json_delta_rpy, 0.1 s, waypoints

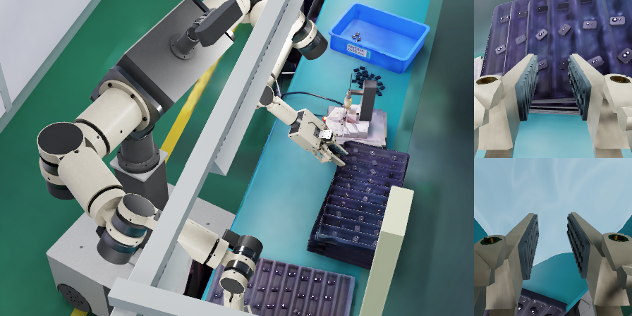R 681 -510 97, 0 0 -100, -70 -71 0, 24. L 640 124 193, 62 34 -71, 23 -94 -26, 25. Base. Head 0 60. Camera 1168 -1304 1761, -36 59 -72, 86 52 0

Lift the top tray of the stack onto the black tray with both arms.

{"right": {"position": {"x": 0.6, "y": 0.8, "z": 0.0}, "rotation": {"roll": -0.5, "pitch": 0.2, "yaw": -0.7}, "grip": 0.33}, "left": {"position": {"x": 55.3, "y": -31.5, "z": -14.3}, "rotation": {"roll": -10.7, "pitch": -2.3, "yaw": 0.8}}, "base": {"forward": -0.1, "left": 0.1, "turn_left": 0.0}, "head": {"pan": 0.0, "tilt": -0.2}}
